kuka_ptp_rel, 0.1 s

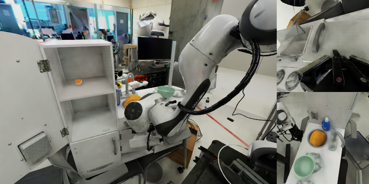R joints -12 45 23 -111 -86 134 113, 632 26 -110, 32 -48 -82, 64 75 -20, 0. Camera 216 425 426, 69 -58 -43, -64 -77 0

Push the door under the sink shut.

PTP_REL {A1 -0.05, A2 0.27, A3 -0.11, A4 0.51, A5 0.09, A6 0.07, A7 -0.39}
